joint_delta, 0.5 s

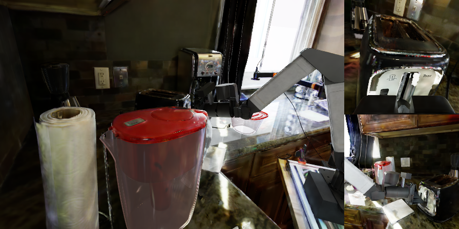R joints -11 111 58 38 7 -10, 518 -127 90, 92 -30 -26, -26 -94 21, 0. Camera 343 607 401, 31 -88 -37, -93 -35 4

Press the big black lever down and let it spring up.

R502503491499498499500
